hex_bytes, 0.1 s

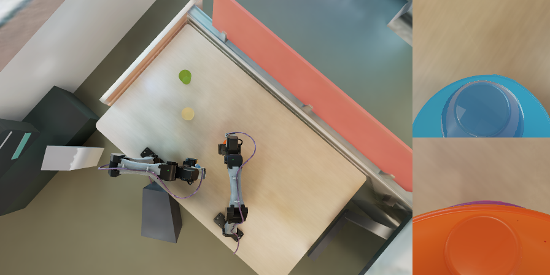R 134 1211 8, 0 96 29, 100 0 2, 73. L -64 1125 -122, 43 90 -6, -14 0 -99, 70. Camera 1300, 0 100 5, 100 0 0

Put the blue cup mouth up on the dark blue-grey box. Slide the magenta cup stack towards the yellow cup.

7DD78B7F88107FE7CC40D7EE8B48117B780189F465
